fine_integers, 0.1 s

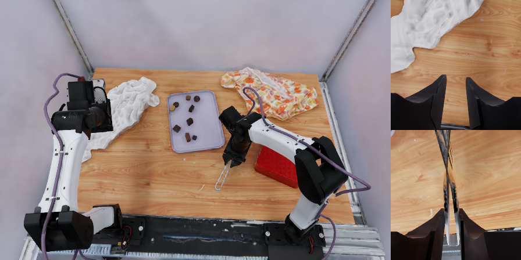R 237 -91 72, 9 7 -99, -41 -90 -10, 17. L 287 334 239, 64 7 -77, 12 -99 0, 23. Camera -168 14 976, 51 3 -86, 4 -100 -1
23747,-9125,7216,-29796,6526,-1150,1669,28716,33430,23936,-29138,-1726,-10541,2322

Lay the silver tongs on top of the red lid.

24743,-14037,12291,-29074,9698,-938,0,28714,33430,23928,-29119,-1722,-10560,2249
